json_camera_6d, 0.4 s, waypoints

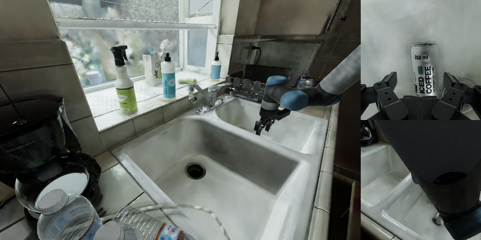R 455 68 799, 8 85 52, -86 32 -40, 76. Camera 370, -1 -86 -51
{"arm": {"position": [0.455, 0.068, 0.799], "rotation": [0.510, 0.413, -0.755, -0.857, 0.324, -0.401], "gripper": 0.076}}

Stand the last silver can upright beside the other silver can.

{"arm": {"position": [0.450, 0.134, 0.833], "rotation": [0.577, 0.337, -0.744, -0.814, 0.308, -0.492], "gripper": 0.076}}
